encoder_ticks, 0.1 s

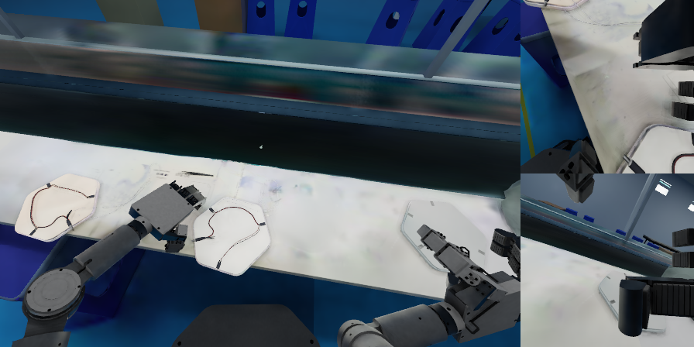R joints -111 104 -141 105 51 117 129, 361 -440 197, 95 -3 -32, 13 95 29, 124, tips -61 -28 152, -103 -170 146, -78 -190 142, -6 -90 64. L joints -78 -112 -98 103 -37 -44 -91, 458 186 48, -22 27 -94, 97 -4 -24, 124, tips -62 49 146, -91 186 128, -72 216 121, -11 105 33. Camera 244 -41 623, 56 -1 -83, -1 -100 1
790,3235,446,3248,2633,3375,3518,124,-61,-28,152,-103,-170,146,-78,-190,142,-6,-90,64,1162,777,930,3218,1633,1552,1014,124,-62,49,146,-91,186,128,-72,216,121,-11,105,33

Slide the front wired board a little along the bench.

791,3237,446,3241,2632,3377,3520,124,-61,-28,152,-103,-170,146,-79,-190,142,-6,-90,64,1161,790,934,3198,1612,1568,1023,123,-61,49,146,-91,186,128,-72,216,121,-11,105,32
